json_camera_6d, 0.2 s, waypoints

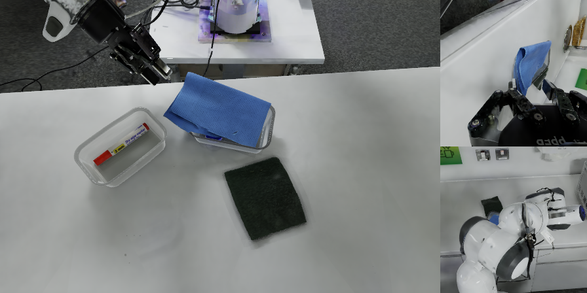R -121 -140 567, 65 62 45, 60 -5 -80, 54. Camera 552, 0 -46 -89
{"arm": {"position": [-0.121, -0.140, 0.567], "rotation": [0.468, -0.785, 0.406, 0.602, -0.053, -0.797], "gripper": 0.054}}

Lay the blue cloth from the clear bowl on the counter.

{"arm": {"position": [-0.105, -0.118, 0.605], "rotation": [0.466, -0.790, 0.399, 0.510, -0.129, -0.850], "gripper": 0.054}}
